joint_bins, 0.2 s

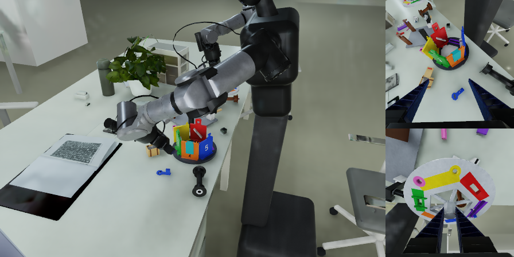R joints -47 -80 54 -106 -87 86 -57, 246 -355 143, -22 -3 -98, 7 -100 1, 28. L joints -53 66 -67 -55 136 82 -131, 331 272 132, -25 -68 -69, -85 50 -19, 102. Camera -52 1177 834, 25 -80 -54, -96 -29 0

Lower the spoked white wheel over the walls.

117 145 125 113 127 138 177 32 128 129 128 126 128 127 128 255
